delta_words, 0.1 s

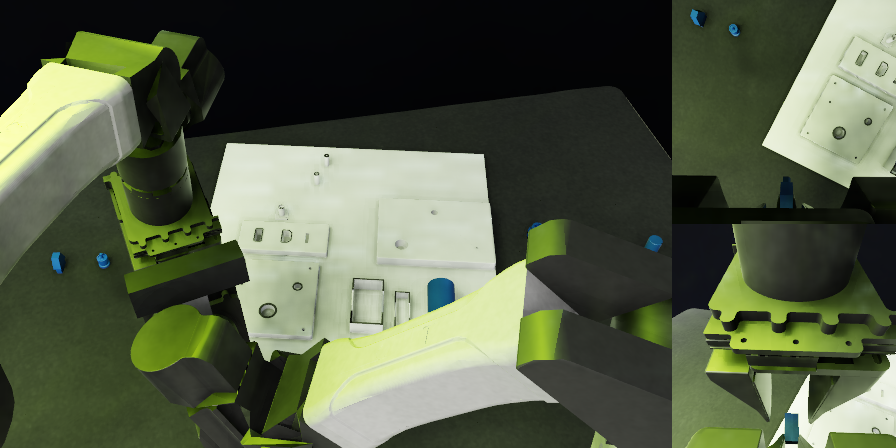R -144 592 401, -37 25 90, 92 -1 38, 9. L -152 557 415, -10 98 19, 92 1 39, 31. Camera 717, 0 75 66, 100 0 0

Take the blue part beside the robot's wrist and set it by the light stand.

R close 9 L right 1 down 12 away 5 tipaway 1 cw 1 tipright 1 open 1
